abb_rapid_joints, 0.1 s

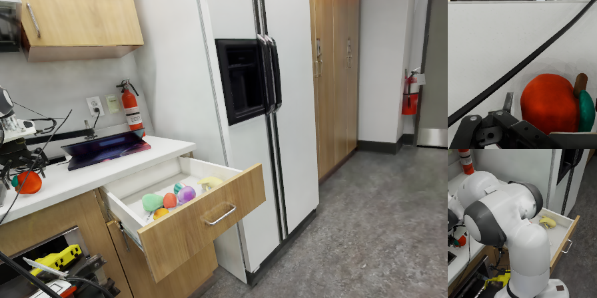R joints 44 14 32 -128 -13 138 -5, 137 523 238, 2 -1 -100, -100 0 -2, 88. Camera 185 -437 458, 62 73 -29, 72 -68 -15
MoveAbsJ [44.0,13.5,31.8,-127.8,-12.6,138.0,-5.1], vmax, fine, tool0;
g_MoveTo 88.0;

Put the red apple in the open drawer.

MoveAbsJ [44.4,15.4,31.4,-127.0,-13.6,139.7,-4.4], vmax, fine, tool0;
g_MoveTo 47.8;
